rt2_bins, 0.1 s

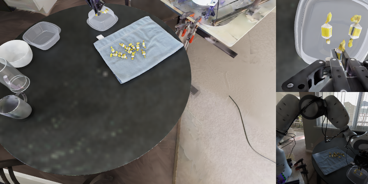R 594 -329 75, 0 0 -100, -34 94 0, 13. Camera 973 466 695, -30 -34 -89, -75 66 0

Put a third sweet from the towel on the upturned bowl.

0 128 128 128 128 128 128 247
